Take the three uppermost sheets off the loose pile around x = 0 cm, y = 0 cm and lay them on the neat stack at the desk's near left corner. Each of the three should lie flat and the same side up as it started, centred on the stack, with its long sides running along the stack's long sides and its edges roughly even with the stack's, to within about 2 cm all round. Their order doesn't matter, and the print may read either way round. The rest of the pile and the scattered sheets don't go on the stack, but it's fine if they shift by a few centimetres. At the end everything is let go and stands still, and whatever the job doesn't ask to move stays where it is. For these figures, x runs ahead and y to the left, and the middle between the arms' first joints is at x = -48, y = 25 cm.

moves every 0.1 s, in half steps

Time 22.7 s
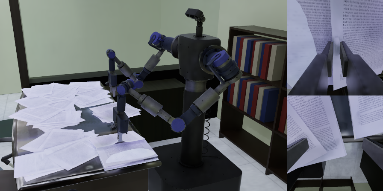C521 R441702798499600499469501595090e493688825 L469708615494599509463490592010e548671590

L554514356494506494491e548524455
L555512372494504494491e542520461
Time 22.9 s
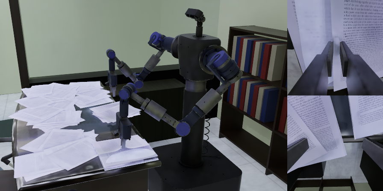C521 R441702798499600499469501595090e493688825 L473709604495600507465492593010e552673587

L550510393494502494491e535516469
L544508417496502495491e530510475
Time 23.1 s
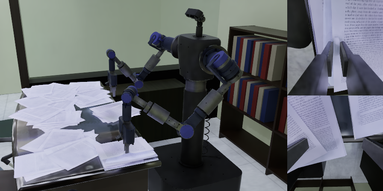C521 R441702798499600499469501595090e493688825 L480710590498600505467495594010e557675583

L533504441497502496491e521508482
L519502465e512504491
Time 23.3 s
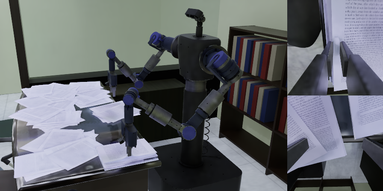C521 R441702798499600499469501595090e493688825 L483710585499600504467496594010e559675581

L507500488e504502497
hold
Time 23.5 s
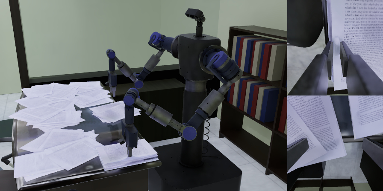C521 R441702798499600499469501595090e493688825 L483710584499600504467496594010e559676581

hold
hold
hold
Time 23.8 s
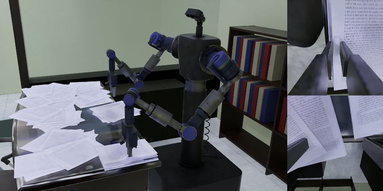C521 R441702798499600499469501595090e493688825 L483710584499600504467496594010e559676581

L503512499
L503524499500498500491
